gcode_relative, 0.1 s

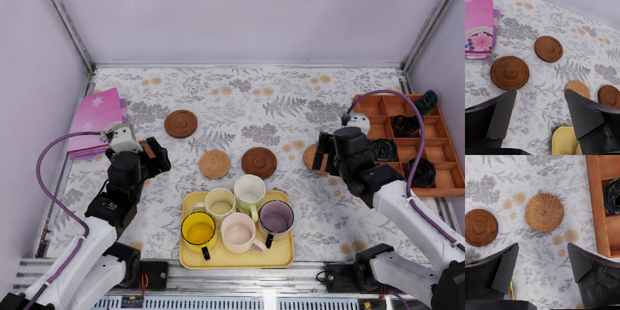R 285 -234 135, 77 -4 -64, -11 -99 -7, 79. L 286 260 156, 94 2 -34, 12 -96 27, 78. Camera -187 14 954, 51 3 -86, 2 -100 -2

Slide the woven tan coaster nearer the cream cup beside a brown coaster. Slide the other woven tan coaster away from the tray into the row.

T1 G91 G1 X1.6 Y0.3 Z-6.4 A-0.1 B2.6 C0.2 S78.1
T2 G91 G1 X1.1 Y-8.2 Z-7.9 A1.4 B3.4 C-2.1 S78.5
